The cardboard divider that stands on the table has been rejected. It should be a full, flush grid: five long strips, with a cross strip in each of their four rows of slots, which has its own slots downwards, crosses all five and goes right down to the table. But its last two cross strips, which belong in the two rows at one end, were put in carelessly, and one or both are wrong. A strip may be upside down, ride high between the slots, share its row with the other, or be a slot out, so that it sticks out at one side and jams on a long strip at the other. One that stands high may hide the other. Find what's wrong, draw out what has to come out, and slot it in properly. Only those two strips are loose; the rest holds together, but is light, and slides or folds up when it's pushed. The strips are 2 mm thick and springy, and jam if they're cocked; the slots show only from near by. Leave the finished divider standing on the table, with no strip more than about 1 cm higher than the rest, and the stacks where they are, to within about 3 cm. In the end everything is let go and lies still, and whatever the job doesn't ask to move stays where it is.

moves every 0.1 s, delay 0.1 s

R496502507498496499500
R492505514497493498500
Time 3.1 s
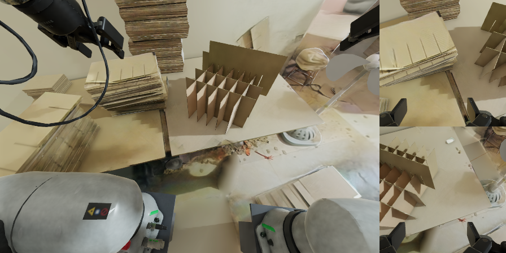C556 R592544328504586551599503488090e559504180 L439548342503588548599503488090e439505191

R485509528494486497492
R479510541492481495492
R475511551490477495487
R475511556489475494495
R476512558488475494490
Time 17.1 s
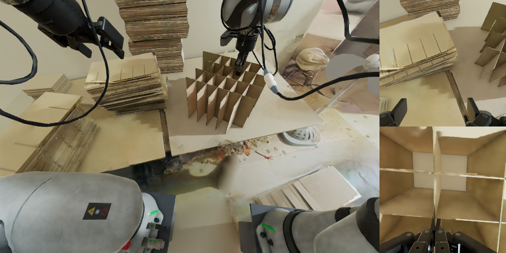C556 R552604396501600499551500586003e561491285 L439548342503588548599503488090e439505191

R499499498
R499499497
R499499498
R499499498
R500499498
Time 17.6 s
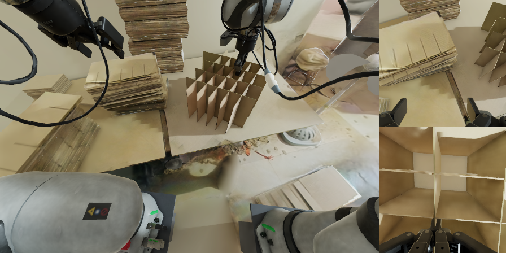C556 R552604396501600499551500586003e561491285 L439548342503588548599503488090e439505191

R500499499
R501499499
hold
hold
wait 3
R500499500501499500527
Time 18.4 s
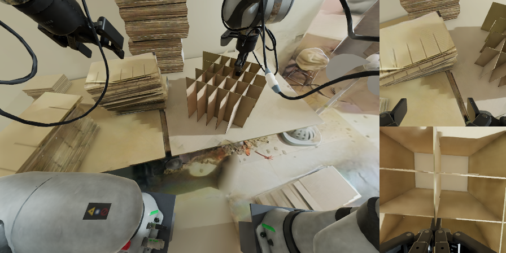C556 R552604395500600499551501586003e562491285 L439548342503588548599503488090e439505191

R500499500501499500527
R500499500501500500526
R500500500500500500512
hold
hold
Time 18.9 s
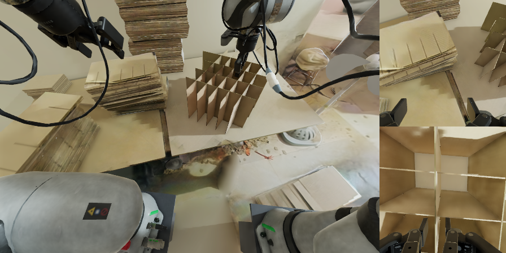C556 R552604395500600500550500586029e562490284 L439548342503588548599503488090e439505191

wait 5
R500493501
R500487501
R500466501
R500447501
R500444514
R501449527
R501475547499500499508
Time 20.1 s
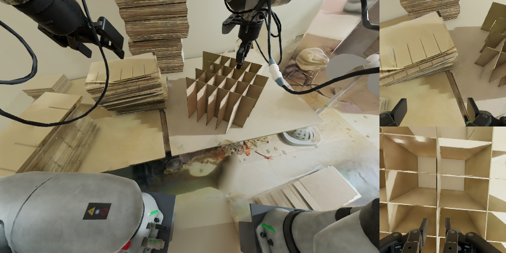C556 R551591396499600501550500586029e562489283 L439548342503588548599503488090e439505191

R501499563498500499508
R500516564498500499510
R499524560497500499500
R499522546
R498513533
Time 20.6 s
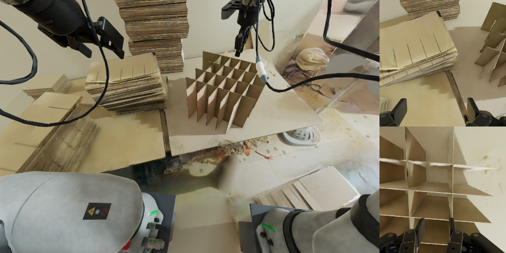C556 R552588412500600501551499586040e561497293 L439548342503588548599503488090e439505191

R498504521
R497499512
R498498507
R498499505
R498501504
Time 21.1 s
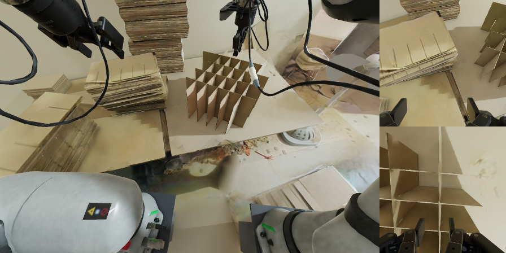C556 R552590418500600500551500586040e561504299 L439548342503588548599503488090e439505191

R499502504
R499502504
R499503504
R500502503
hold
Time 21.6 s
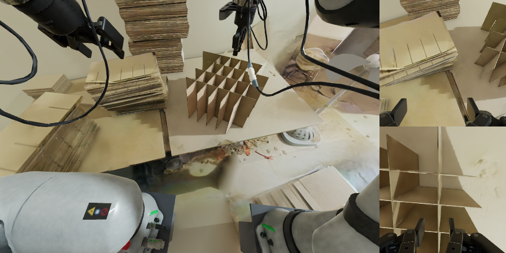C556 R551590419500600499550501586040e561505301 L439548342503588548599503488090e439505191

hold
hold
R500498499
R500499498
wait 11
R500511498
R499520498
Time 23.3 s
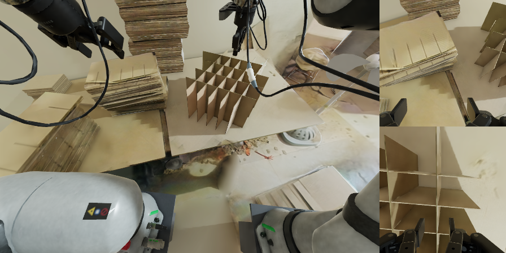C556 R552591419500600499550501586040e561506301 L439548342503588548599503488090e439505191

R499525499
R499521502
R500519503502500500483
R500517505502500500483
R500516506502500500484
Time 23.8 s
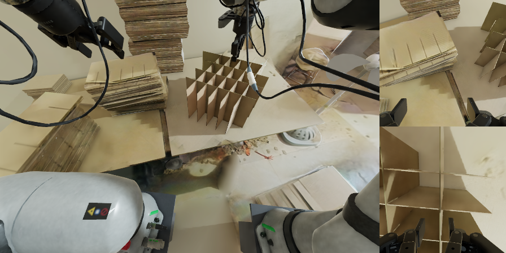C556 R551598417500600498550502586023e561506301 L439548342503588548599503488090e439505191

R500515506
R500514507
R500514507
R500514508
R500515508
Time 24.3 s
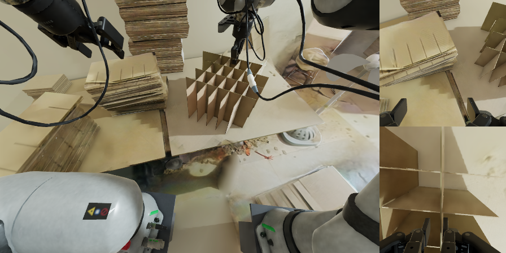C556 R551601417500600498550502586023e561506301 L439548342503588548599503488090e439505191

R500512509
R500510509
R500507509
R500506509
R500506509
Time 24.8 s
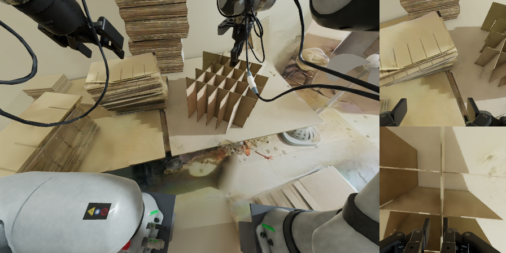C556 R551603417500600498550502586023e561506302 L439548342503588548599503488090e439505191

R500506509
R500505508
R500504506
R499501505
R499499504
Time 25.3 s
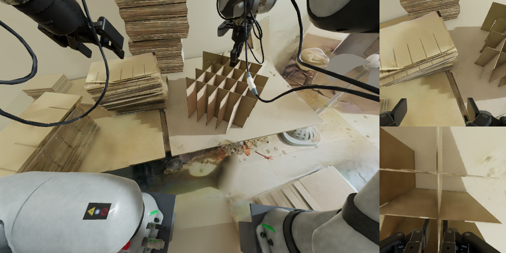C556 R551605418500600499550501586023e560507302 L439548342503588548599503488090e439505191

R499498503
R500498502
hold
hold
hold
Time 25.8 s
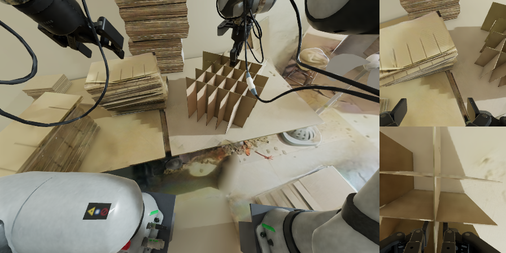C556 R551604419500600500550500586023e560508303 L439548342503588548599503488090e439505191

hold
hold
hold
hold
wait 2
R500500500500500500478
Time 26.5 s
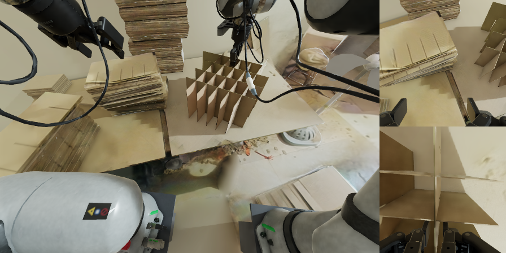C556 R551604419500600499550500586023e560508303 L439548342503588548599503488090e439505191

R500500500500500500478
R500500500500500500479
hold
hold
hold
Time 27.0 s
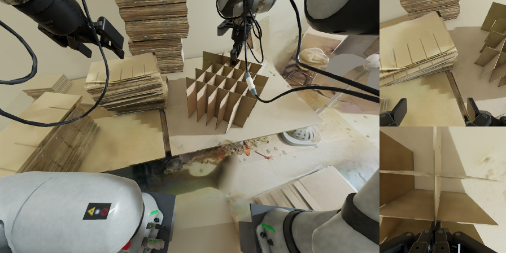C556 R551604419500600499550501586003e560508303 L439548342503588548599503488090e439505191

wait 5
R500494499
R500488499
R500482498
R501478497
R501476496
R501474495
R501480494
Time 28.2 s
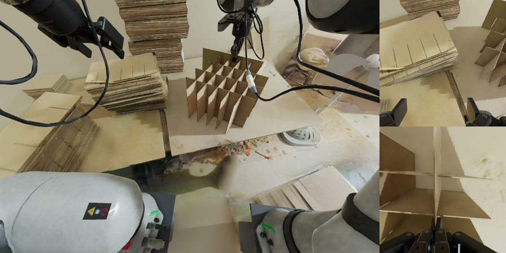C556 R551599419500600499550501586003e561507303 L439548342503588548599503488090e439505191

R501486494
R501492494
R501495495
R501496495
R501496495
R501496495
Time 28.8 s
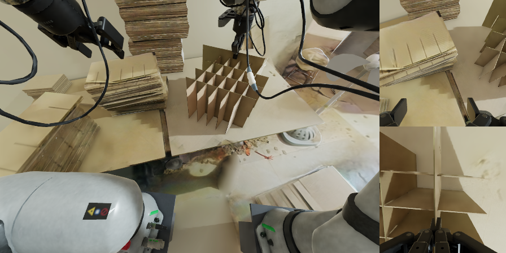C556 R551596419500600499550501586003e561506302 L439548342503588548599503488090e439505191

R501498495
R501499496
R501501497
R501502498
R501502499
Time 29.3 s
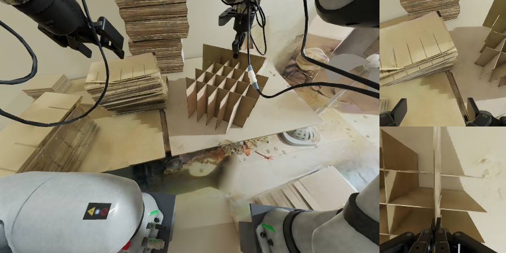C556 R551595418500600499550501586003e561505301 L439548342503588548599503488090e439505191

hold
hold
R500501502
R500500502
R501500502
R501500502
R501499502
R501499502
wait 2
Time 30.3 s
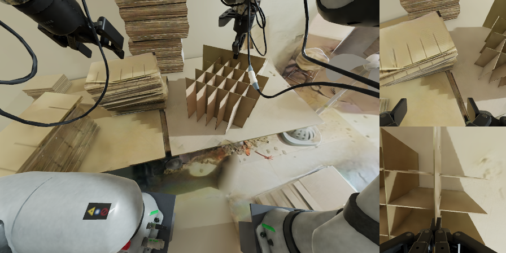C556 R552595418500600500550500586003e561504300 L439548342503588548599503488090e439505191

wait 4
R500488500
R501476500
R501465500
R500458499
R500456499
R500458500
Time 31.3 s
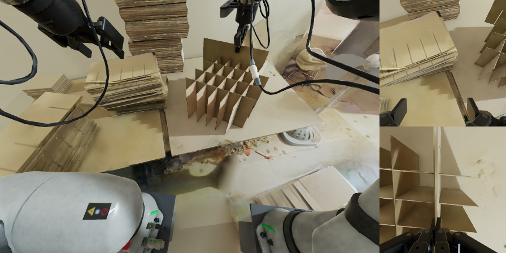C556 R552586418500600501550499586003e561503299 L439548342503588548599503488090e439505191

R501468499
R502477499
R503489498
R504496497
R505499496
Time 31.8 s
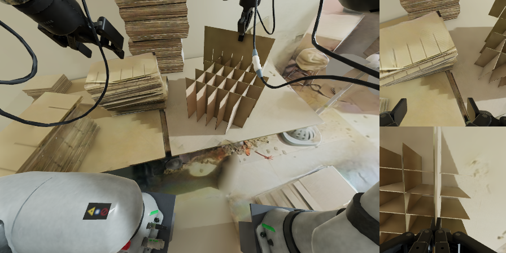C556 R553575418500600501551499586003e562501297 L439548342503588548599503488090e439505191

R506500495
R504500495
R503500495
R502500495
R501500495
